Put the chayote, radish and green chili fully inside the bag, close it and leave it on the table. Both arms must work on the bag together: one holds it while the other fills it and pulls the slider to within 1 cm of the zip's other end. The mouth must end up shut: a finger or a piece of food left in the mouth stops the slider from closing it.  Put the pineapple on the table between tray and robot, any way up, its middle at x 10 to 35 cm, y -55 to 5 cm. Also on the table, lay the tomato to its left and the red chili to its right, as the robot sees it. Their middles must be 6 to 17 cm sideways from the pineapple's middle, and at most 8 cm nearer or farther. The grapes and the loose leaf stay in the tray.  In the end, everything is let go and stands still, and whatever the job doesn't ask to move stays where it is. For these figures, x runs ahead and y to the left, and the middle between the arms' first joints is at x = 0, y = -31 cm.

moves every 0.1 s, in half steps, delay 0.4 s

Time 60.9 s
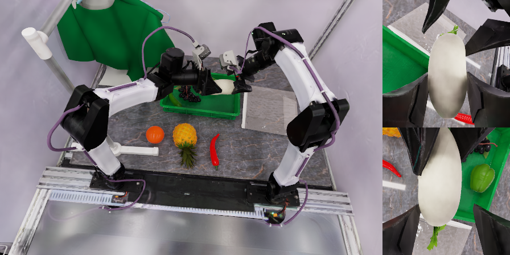C561 R542648382434575509483473595076 L531648378595521523530459414049

R535540485452572500469 L446430476560538521490
R529552508448584496473 L444440474560540525490
R530560522445592490487 L442458470556540530490
R527568532445598492500 L446474470548538530490
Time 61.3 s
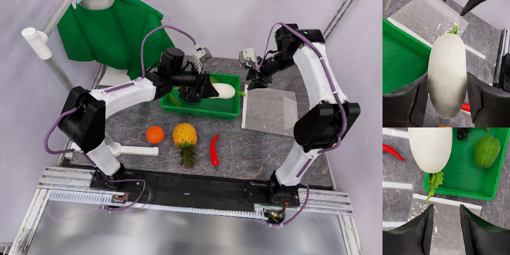C561 R557649381436575513497481598035 L528648375594528519528467410049

R523582536443602492500 L450480474542534527490
R517584537447604494505 L460486479534528519490
R511580537452606496505 L469490484525522512490
R501576538456608499500 L481490491517516507490
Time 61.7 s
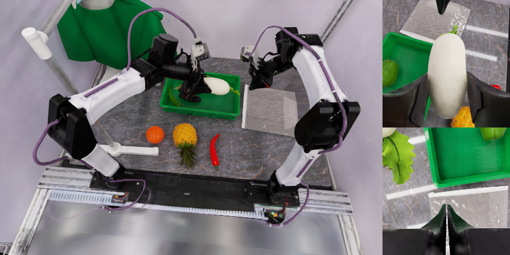C561 R560655383442580518532501595002 L520638371593535512514497401049

R493576541462610501500 L490488499510510501490
R493576541466606503500 L496482504508506497490
R495576540468604502500 L498482506506504494490
R505576542474594502500 L498482506506504494490
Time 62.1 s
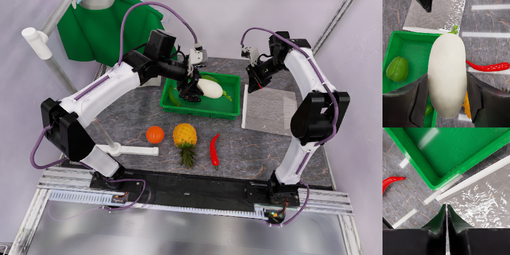C561 R563667390455586523572520567002 L515638368589545507502512401049

R515580539476586500500 L501482508506504494490
R528580528482566499500 L500482506504504494490
R540578523486552499500 L502484504504504494490
R539562513490536499500 L504490502
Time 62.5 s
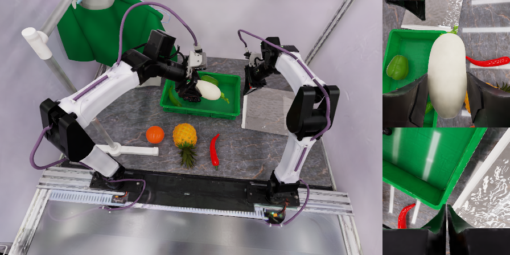C561 R562678396466590528593528523002 L514638367588547506499514401049

R537546511494526496500
R527528506496516496500
R514516501496510496500
R510512495496506496500
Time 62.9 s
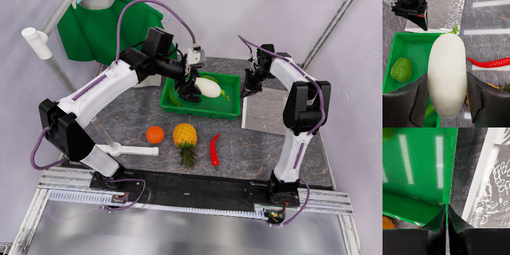C561 R564689400473592529595530493002 L514636368589544506498516401049

R510514493494506496500 L502500504
R509512491494506496500 L502502504
R509512491494506496500
R507512491494504498500
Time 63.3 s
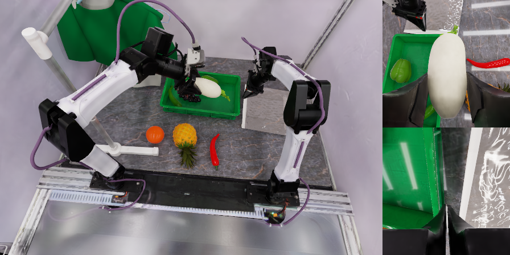C561 R567692402476592531594530486002 L514636368590544505498515401049

R507510491
R505508492 L500504500
R503504492 L500504500
R502502494 L500506500
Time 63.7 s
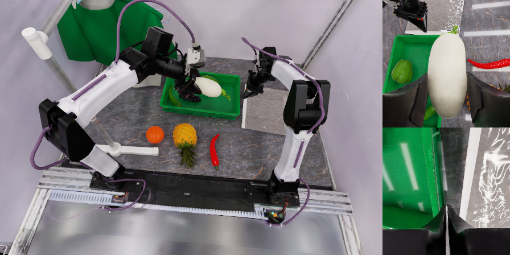C561 R567693403476592531594530484002 L514635368590543505498516401049

R500500494 L500504500
R500500496 L500504500
R498500496 L500504500
L500504500
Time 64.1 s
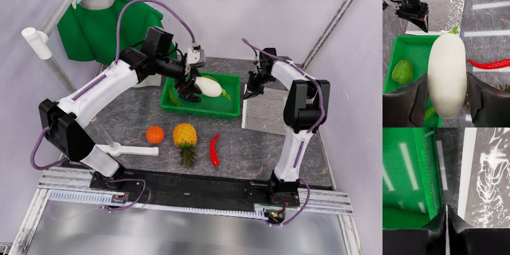C561 R568694402477593530594529483002 L514635368590543505498517401049

L500504500
L500504500
L500504500
L500504500
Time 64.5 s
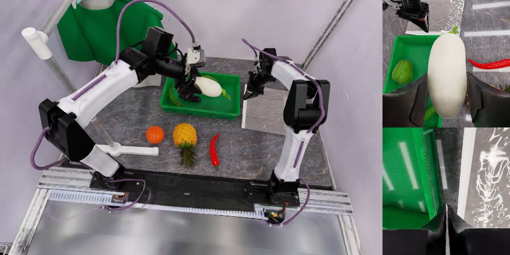C561 R568694402477593529594529483002 L514635368590543505498517401049

L500504500
L500504500
L500504500
L500504500
L500504500
L500504500
R498510500 L500504500
R498520502
R494532504
R493540511
R491546515
R491548517506500500500
R490540521508500499500
R488530523510500499500
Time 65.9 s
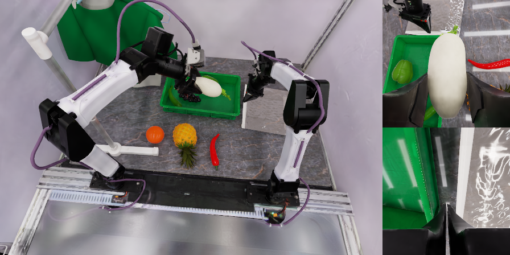C561 R568697400477594527594528482002 L514635368590543505498516401049

R494516521508500493500
R499506518507500487500
R509502515505500482500
R515498513502500476500
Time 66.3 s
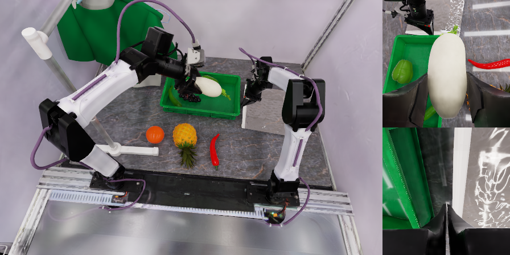C561 R568704399477594526594528481002 L514635368590543505498516401049

R523498512500500472500
R529494510500500468500
R535490509499500466500
R539488509499500466500
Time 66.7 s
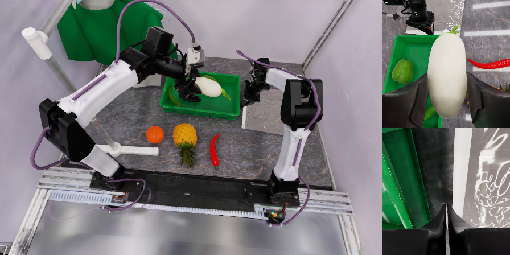C561 R568707400482595526596523482002 L514635368590543505498516401049

R547488508499498466500
R551488508499498466500
R556490504500496470500
R558488504500498474500
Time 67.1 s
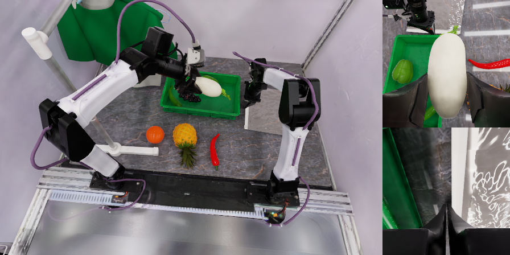C561 R572708399495597524597510480002 L514635368590543505498516401049

R563488505500498478500
R564488501500498480500
R562488501501498482500
R554488500501498484500
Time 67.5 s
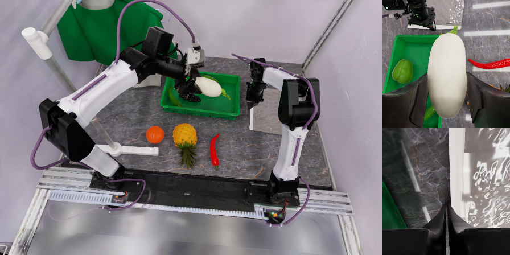C561 R578708398508597522598497480002 L514635368590543505498516401049

R534490499501498488500
R522490500501496492500
R514488503502498494500
R512488505502498494500
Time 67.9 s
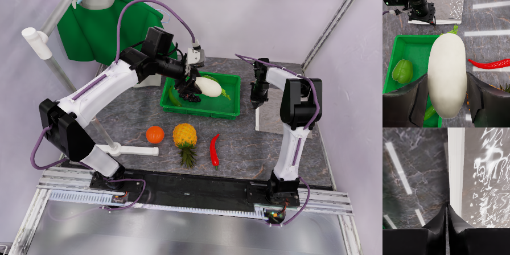C561 R585707398514597521598490481002 L514635368590543505498516401049

R509484507501500488500
R505480510501500482500
R497474514498502470500
R490470525497502460500
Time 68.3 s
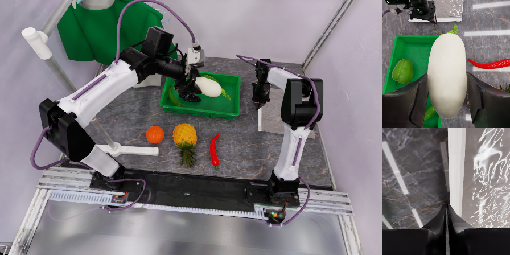C561 R587708397516596521597488482002 L514635368590543505498516401049

R495472539494504452522
R509476541490506447522
R533478540488508445516
R547478535488508445500
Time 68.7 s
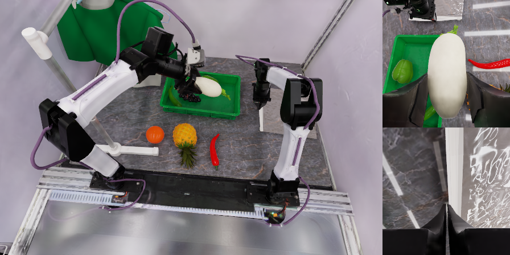C561 R589706397524595519596480482002 L514635368590543505498516401049

R546476519489508455500
R535474509491506463500
R520476500494504474500
R510478497497502482500
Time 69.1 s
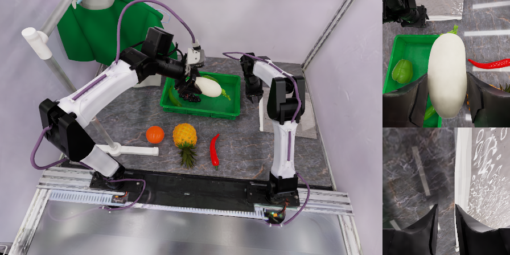C561 R587705406543589517590459483024 L514635368590543505498516401049

R504482498499500488500
R502486500501500490500
R500488504503500492500
R500488504504500494500
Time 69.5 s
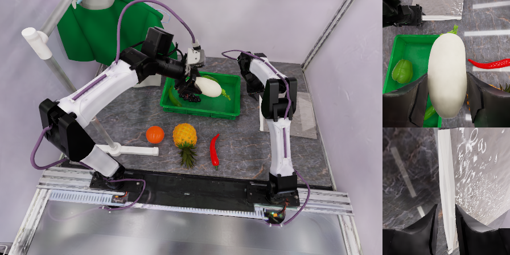C561 R592704408556582512583446483024 L514635368590543505498516401049

R498490504
R498492504
R500492504
R500496504
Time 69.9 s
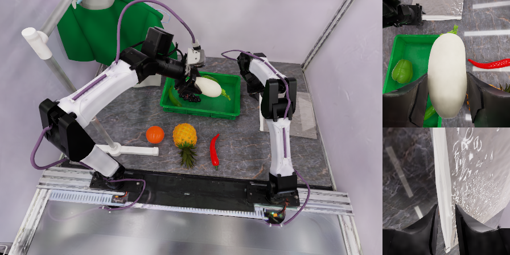C561 R593703408558581511581444484024 L514635368590543505498516401049

hold
hold
hold
R502502502498498496500
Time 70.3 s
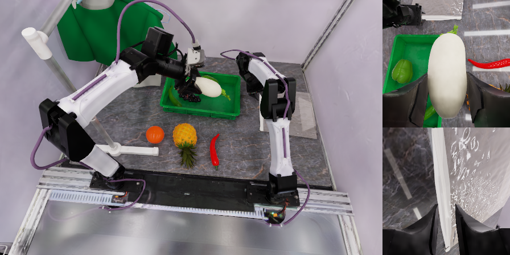C561 R593702408560579512580442483024 L514635368590543505498516401049

R506506502495496490500
R510512501495494484500
R514520497491492483500
R518520495491492483500
R523522492491494483500
R525522492493496485500
R525524490493496487500
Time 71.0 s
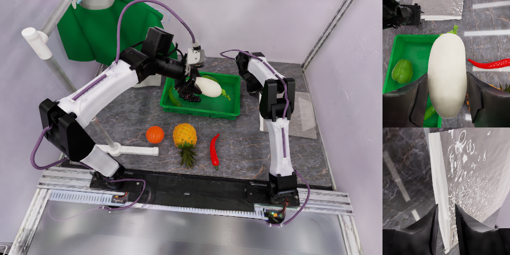C561 R593702409563577513578440483024 L514635368590543505498516401049

R519524490493496490500
R515520493494498494500
R512514495496498496500
R512514495
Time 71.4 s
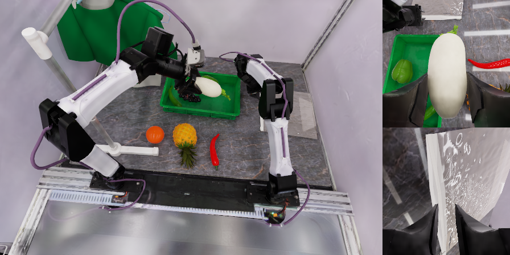C561 R595702409567573513574434486024 L514635368590543505498516401049

R510514495
R510514495
R508512493
R504508496
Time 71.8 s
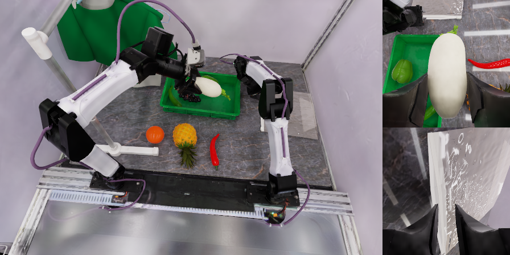C561 R596703408569571512572432487024 L514635368590543505498516401049

R504506498
hold
hold
hold
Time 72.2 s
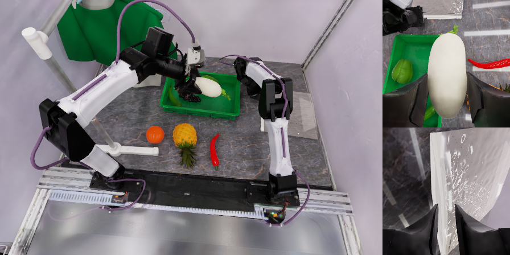C561 R597704408569571512572431489024 L514635368590543505498516401049

hold
R502500500498500500476
R502500500498500500476
R500500500500500500486
hold
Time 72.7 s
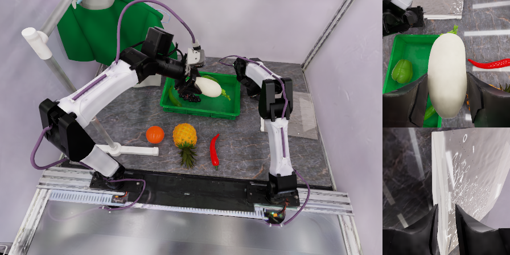C561 R597705408570571512572431489024 L514635368590543505498516401049

R498496500
R498496500
R498496500
R498496500
